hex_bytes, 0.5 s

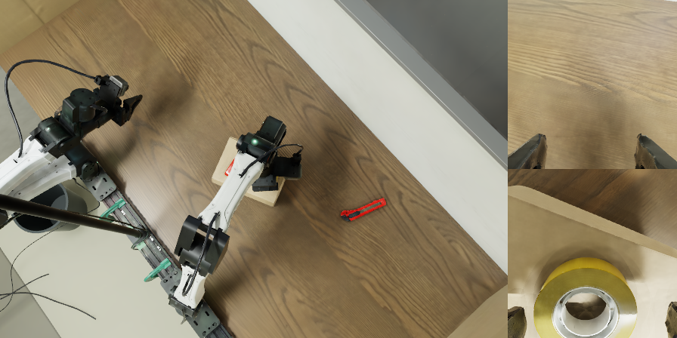R 44 1090 231, 19 98 -6, 0 -6 -100, 71. L -341 1032 457, 55 47 69, 78 0 -62, 44. Camera 1225, 0 97 23, 100 0 0

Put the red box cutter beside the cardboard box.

B1B91E91785986D6B14F28008008008008008008CA
